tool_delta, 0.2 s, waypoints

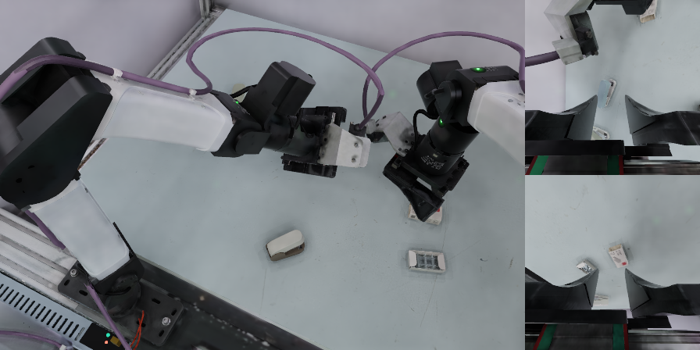R 281 642 395, -10 99 5, 63 3 77, 53. L 107 603 483, 74 61 27, -17 57 -80, 54. Camera 704, 0 82 57, 100 0 0

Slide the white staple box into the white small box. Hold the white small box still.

R486493500499496534501 L500500500500500500501
